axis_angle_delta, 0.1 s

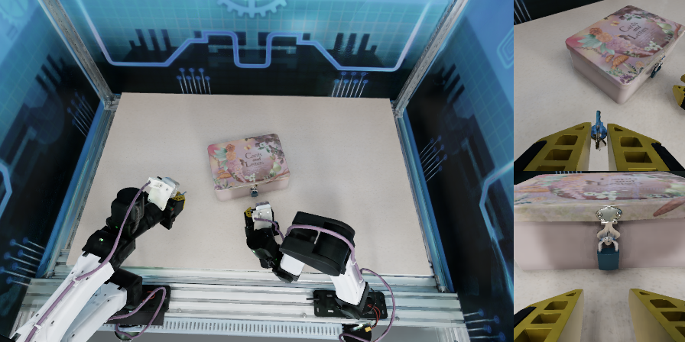R 268 -35 38, 93 22 -28, 23 -97 0, 34. L 249 184 161, 73 -46 -51, -53 -85 1, 12. Camera -121 -44 965, 50 1 -87, 3 -100 0

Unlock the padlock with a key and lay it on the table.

right position: 2.0 0.2 -0.6; rotation: -0.13 0.48 0.87 0.5; gripper: 3.4
left gripper: 0.0
